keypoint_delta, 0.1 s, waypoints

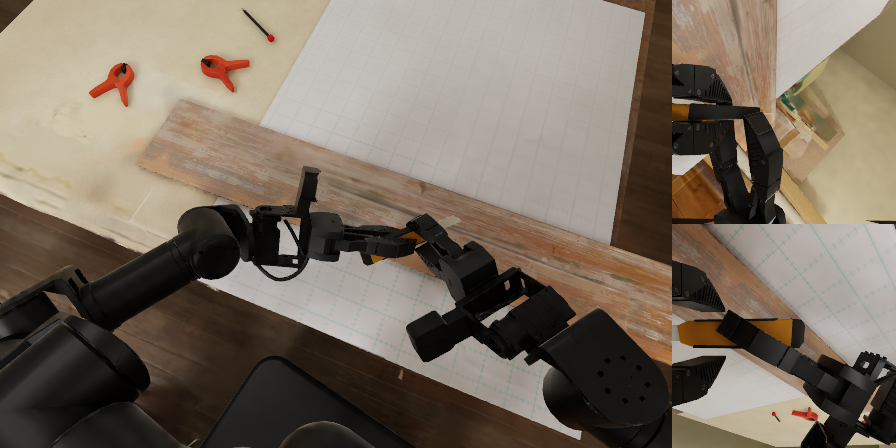R 144 656 252, -31 67 67, -37 -74 57, 49. L 123 675 247, 98 20 -1, 13 -67 -73, 18. Camera 792, 0 92 39, 100 0 0

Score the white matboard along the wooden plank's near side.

R508480490503502497499496502 L500500500497513514501488487
